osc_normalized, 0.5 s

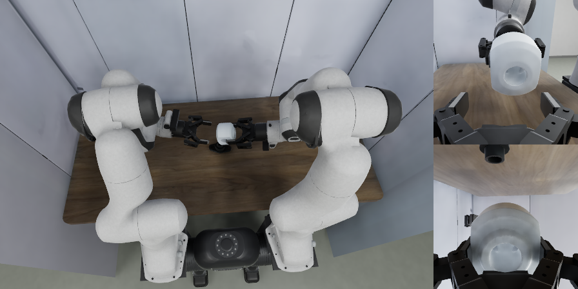R 373 -44 168, 15 96 -22, -99 16 0, 67. L 403 43 141, -17 -98 -9, -99 17 1, 85. Camera -190 35 1110, 48 -2 -88, -7 -100 -2

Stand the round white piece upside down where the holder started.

[-0.002, 0.011, 0.012, 0.250, -0.049, 0.006, 0.36, -0.002, -0.012, 0.046, -0.084, 0.012, -0.006, -1.00]
